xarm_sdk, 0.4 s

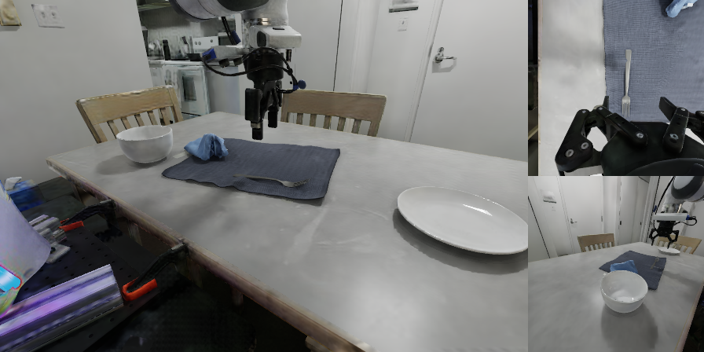R 474 -94 124, -1 1 -100, 97 26 0, 88. Camera 21 -431 299, 71 54 -45, 60 -80 -2
arm.set_servo_cartesian([474.0, -94.5, 123.7, -179.9, -0.8, 104.8])
arm.set_gripper_position(850)

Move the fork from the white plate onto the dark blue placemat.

finish()
